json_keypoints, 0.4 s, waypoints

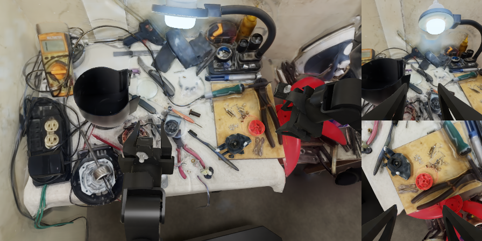R 577 -167 137, 18 29 -94, 84 -54 0, 65. L 594 162 207, 96 -23 -17, -23 -97 0, 44. Base. Camera 408 173 716, 34 -14 -93, -21 -97 7
{"right": {"points": [554.9, -201.7, 249.9, 540.8, -144.6, 137.1, 612.4, -190.1, 136.9]}, "left": {"points": [478.7, 189.4, 227.7, 586.2, 130.7, 206.7, 601.1, 193.1, 206.9]}, "base": [0.0, 0.0, 0.000]}

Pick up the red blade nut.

{"right": {"points": [554.9, -201.5, 249.9, 540.2, -144.0, 137.1, 612.9, -190.1, 137.0]}, "left": {"points": [478.7, 189.3, 227.6, 586.2, 130.4, 206.9, 601.2, 193.6, 207.1]}, "base": [13.5, -5.1, 0.002]}
